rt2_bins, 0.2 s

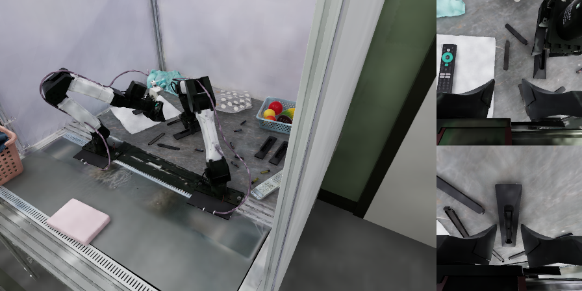R 316 7 21, 24 -13 -96, -49 -87 -1, 57. L 270 157 83, 76 -33 -56, -40 -92 0, 70. Camera -712 -644 902, 70 33 -64, 43 -90 0

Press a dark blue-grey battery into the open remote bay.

0 127 123 137 130 124 131 88 117 109 123 125 121 121 53
